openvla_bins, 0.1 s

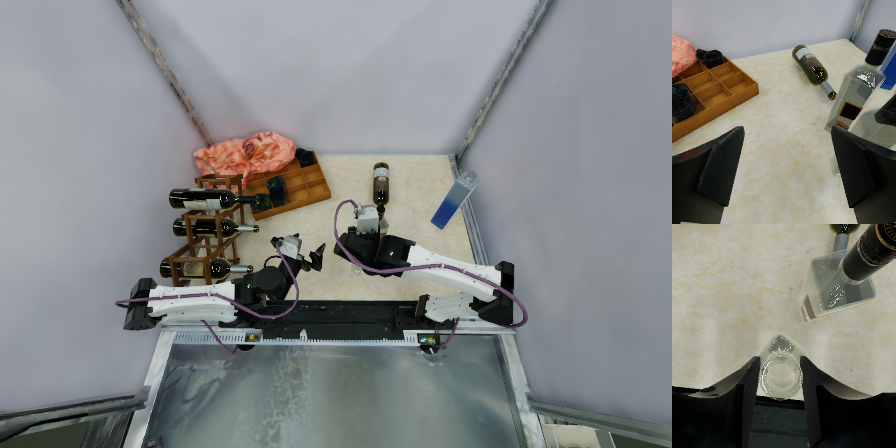R 80 61 808, -6 -36 93, 99 -10 3, 37. L -81 51 784, 40 -81 43, 91 32 -25, 86. Camera 973, -2 -47 -88

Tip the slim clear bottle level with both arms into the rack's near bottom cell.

128 126 123 128 127 126 0 137 136 130 128 130 129 254
